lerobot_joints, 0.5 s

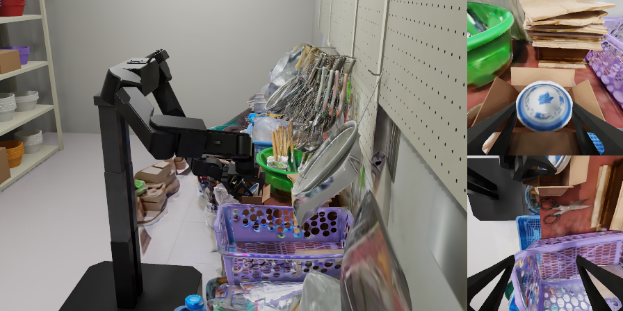R joints -68 51 79 -73 -54 66 54, 450 -306 188, 0 17 -99, 100 0 0, 99. L joints 28 10 -71 71 32 70 -24, 459 -105 100, 85 -1 -53, 2 -100 5, 82. Camera 579 -1761 853, -11 93 -34, 99 11 0
{"right_j1.pos": -67.6, "right_j2.pos": 51.4, "right_j3.pos": 79.0, "right_j4.pos": -73.1, "right_j5.pos": -54.2, "right_j6.pos": 66.0, "right_j7.pos": 54.0, "right_grip.pos": 99, "left_j1.pos": 27.7, "left_j2.pos": 10.0, "left_j3.pos": -70.9, "left_j4.pos": 71.2, "left_j5.pos": 31.6, "left_j6.pos": 69.8, "left_j7.pos": -23.9, "left_grip.pos": 82}

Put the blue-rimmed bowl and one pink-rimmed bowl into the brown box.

{"right_j1.pos": -67.6, "right_j2.pos": 51.4, "right_j3.pos": 79.0, "right_j4.pos": -73.1, "right_j5.pos": -54.2, "right_j6.pos": 66.0, "right_j7.pos": 54.0, "right_grip.pos": 100, "left_j1.pos": 28.9, "left_j2.pos": 6.9, "left_j3.pos": -72.4, "left_j4.pos": 73.6, "left_j5.pos": 32.9, "left_j6.pos": 67.2, "left_j7.pos": -29.6, "left_grip.pos": 76}
